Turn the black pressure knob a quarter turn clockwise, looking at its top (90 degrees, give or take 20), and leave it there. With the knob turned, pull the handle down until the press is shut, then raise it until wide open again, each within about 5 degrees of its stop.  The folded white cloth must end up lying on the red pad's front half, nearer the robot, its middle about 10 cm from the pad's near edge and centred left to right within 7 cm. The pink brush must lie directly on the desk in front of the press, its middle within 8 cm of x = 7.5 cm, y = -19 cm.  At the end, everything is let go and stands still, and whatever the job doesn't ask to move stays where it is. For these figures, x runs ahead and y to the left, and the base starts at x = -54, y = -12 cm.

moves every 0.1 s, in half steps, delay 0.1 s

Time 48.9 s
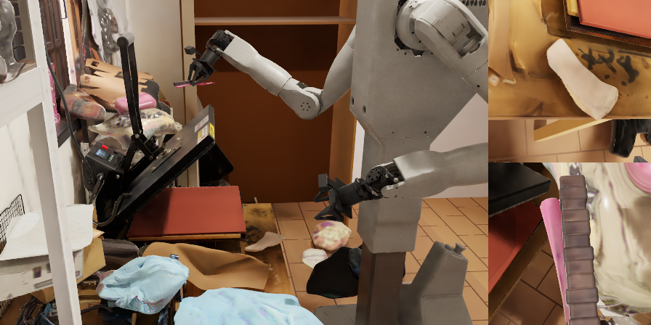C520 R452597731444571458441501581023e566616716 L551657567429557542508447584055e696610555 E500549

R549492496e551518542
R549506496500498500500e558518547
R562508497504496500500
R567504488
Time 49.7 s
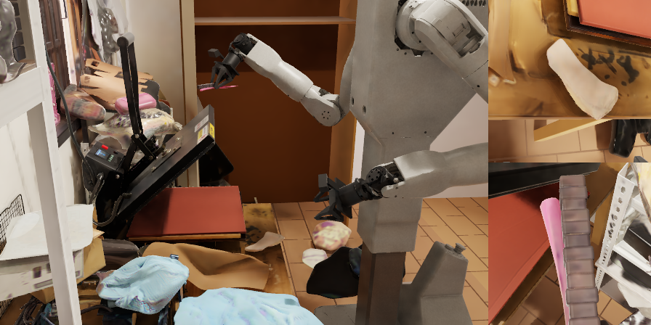C520 R475602723447570452435502576023e588625722 L551657567429557542508447584055e696610555 E500549

R541540465504494500500
R536534455500494502500e555518495
R532544449500492502500e557516495
R534552449502490500500
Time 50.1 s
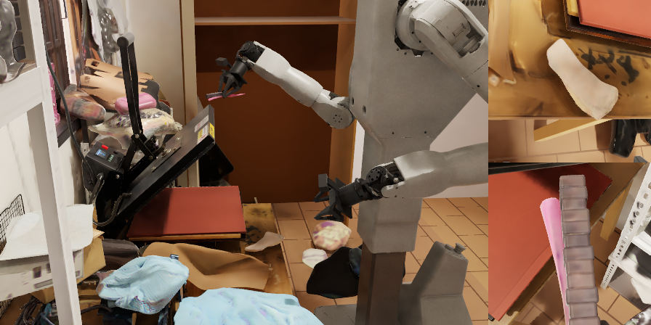C520 R481610716449570451432502573023e599629722 L551657567429557542508447584055e696610555 E500549

R530548454502492500500
R519528463
R517528461500494500500e531508493
R520534458500494502500e537508491
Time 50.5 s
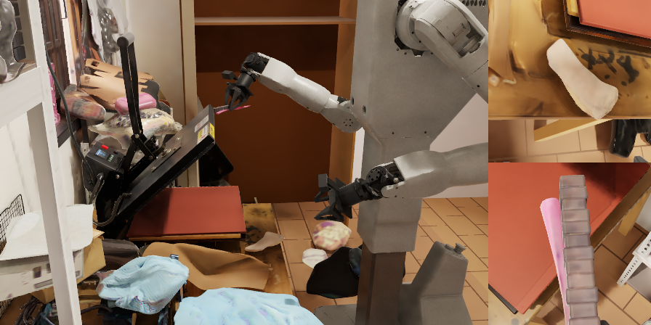C520 R486619709451571450430501571023e608631718 L551657567429557542508447584055e696610555 E500549

R528542450500492502500
R521532468
R519532460500494500500
R522536456502492502500
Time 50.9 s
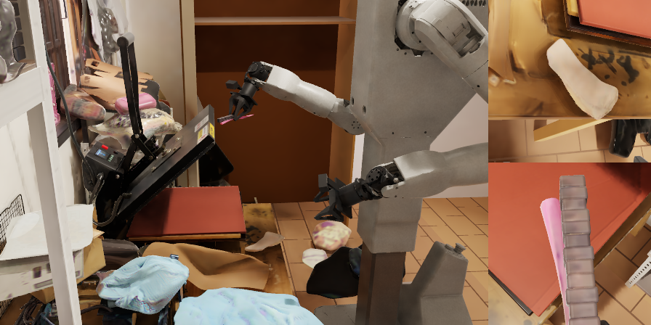C520 R491628702453572448427502569023e614633715 L551657567429557542508447584055e696610555 E500549

R524542448500490502500
R519528463498494502500
R519532461500494500500
R520538458502494502500
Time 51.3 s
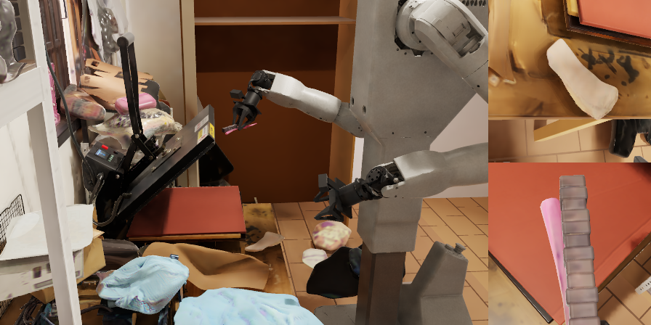C520 R495635694455571446424502565023e620634710 L551657567429557542508447584055e696610555 E500549

R526546450500492502500
R519528463
R521532462498494500500
R520538458500494502500
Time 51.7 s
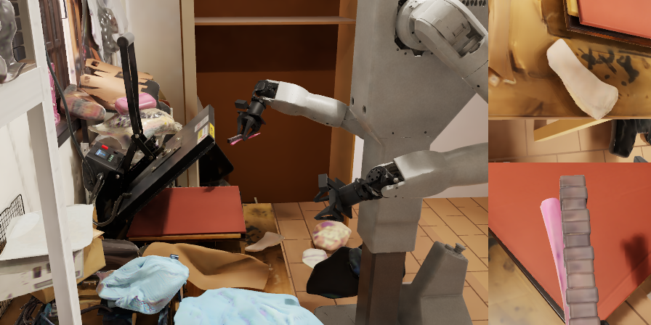C520 R499643687458571444421502562023e626635705 L551657567429557542508447584055e696610555 E500549

R524546450500492502500
R517530461
R521534464500494498500
R519536460502494500500
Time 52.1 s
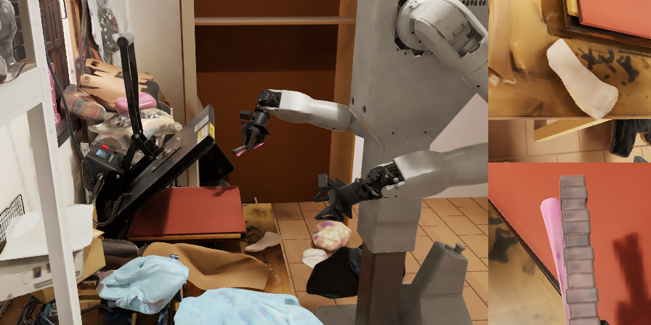C520 R504651679460571442419502558023e631635701 L551657567429557542508447584055e696610555 E500549

R522544454500494502500
R515528465
R521534464498494500500
R520538458500492500500
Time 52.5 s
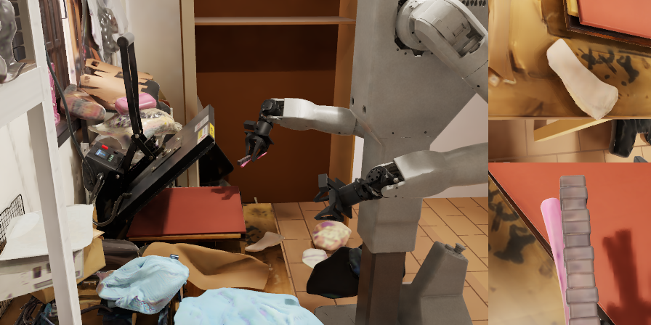C520 R507659672462571441417502555023e635635697 L551657567429557542508447584055e696610555 E500549

R524548450500492500500
R515528465
R517530467500496500500
R517540461502494502500
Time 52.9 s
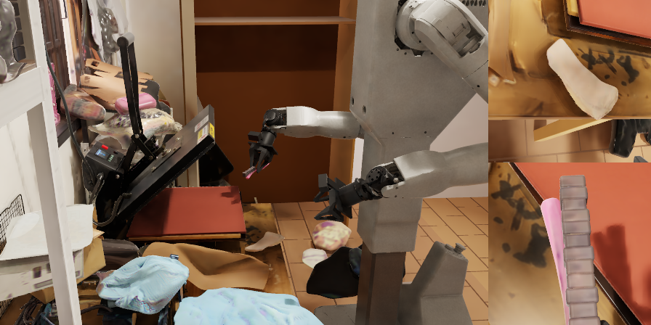C520 R511666664464571439415502552023e639635695 L551657567429557542508447584055e696610555 E500549

R522550454500492502500e518498498
R524554450498492500500e514498499
R520558458500494500500
R511550467
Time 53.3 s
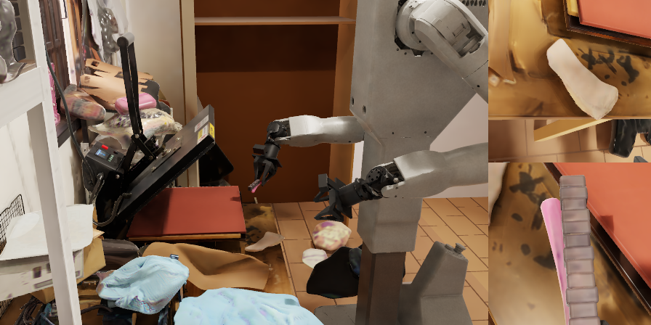C520 R515678656467571438412501548023e642634693 L551657567429557542508447584055e696610555 E500549

R507550468500496500500
R505556464e492502499
R500550472e490502505
R496550480
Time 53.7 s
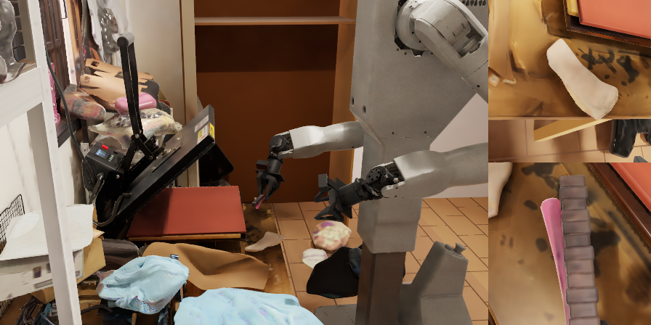C520 R519691649470572438411503546023e642634692 L551657567429557542508447584055e696610555 E500549

R487546485
R485544485
R491524489
R491516489e485502509
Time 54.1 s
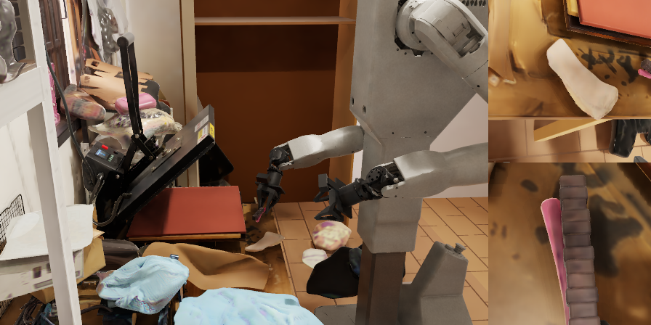C520 R518700649469573438411502546023e640635691 L551657567429557542508447584055e696610555 E500549

R489516489e485502513
R489518487
R490516497
R490510497
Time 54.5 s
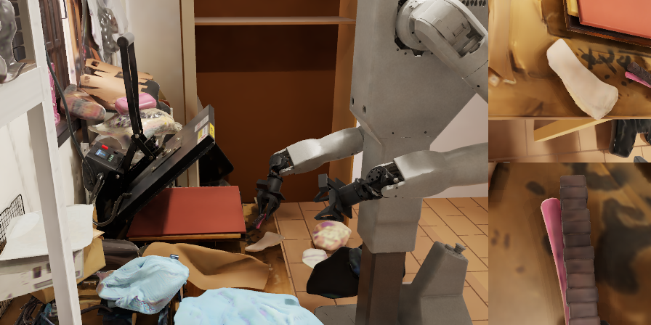C520 R518704645469572438411502546023e638635691 L551657567429557542508447584055e696610555 E500549

R490506495
R490506495
R490508495
R490508495e487502511
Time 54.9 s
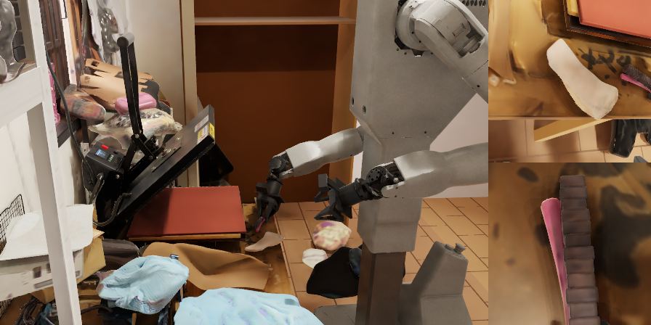C520 R517707646469572438411502546023e637635691 L551657567429557542508447584055e696610555 E500549

R490500495e489502511
R492496495
R494496501
R494496501
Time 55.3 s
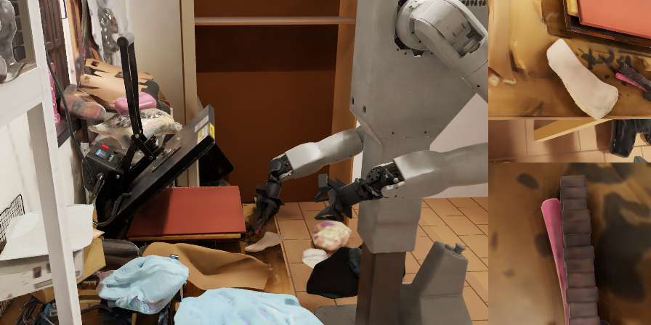C520 R517707644469571437411501546023e637635692 L551657567429557542508447584055e696610555 E500549

R494496501
R494496501
R496496500
hold
hold
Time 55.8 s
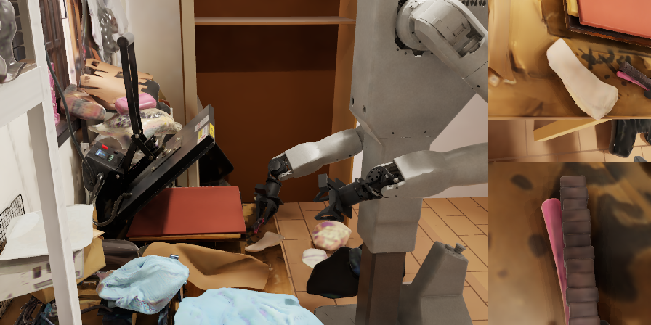C520 R516707644468571438411501546023e636635692 L551657567429557542508447584055e696610555 E500549

hold
R500500500500498500519
R500500500500498500519
R498500502500500500514
hold
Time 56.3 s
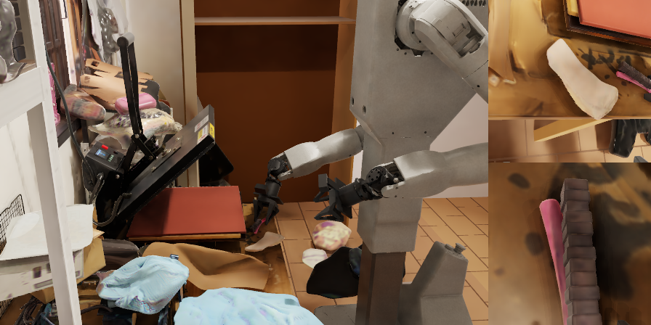C520 R516707645468572438411501546041e636635692 L551657567429557542508447584055e696610555 E500549

hold
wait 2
R505460506500500500505
R509422513500500500505
R515418489501506506509
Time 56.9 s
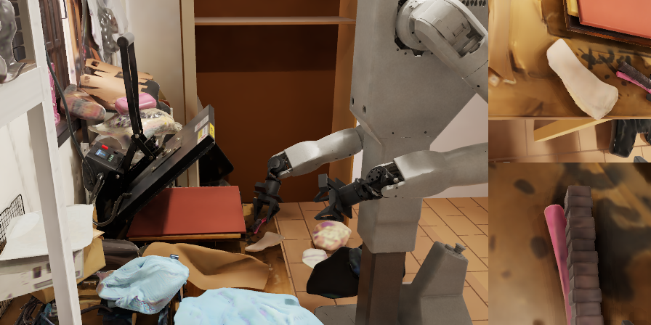C520 R516699645469571437411501545045e638635692 L551657567429557542508447584055e696610555 E500549

R529448468505512506507
R545484446506516502510
R551496422502516502507
R540498427502516504504e549486468
